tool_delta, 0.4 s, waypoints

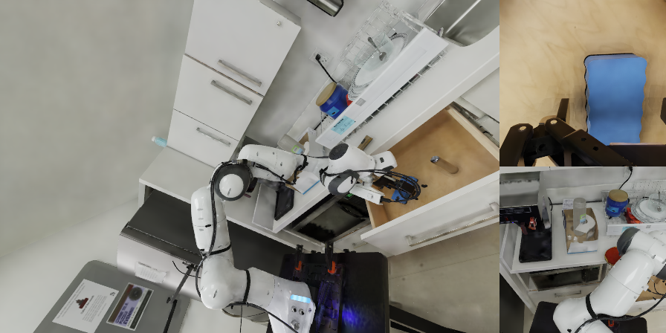R -44 687 701, -5 99 13, -26 -14 95, 87. Camera 544, -30 15 94, 45 89 0

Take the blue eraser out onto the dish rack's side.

R496499502500498500460
